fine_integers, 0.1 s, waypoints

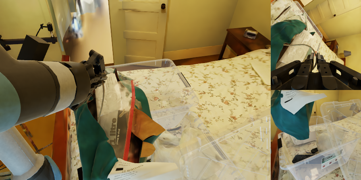R 368 92 639, 39 74 -55, 54 30 78, 7. Camera 392 -265 922, 12 73 -67, 99 -16 0
36833,9169,63895,10924,24827,14540,706

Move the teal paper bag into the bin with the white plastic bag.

35479,6335,60443,11300,24586,14620,7
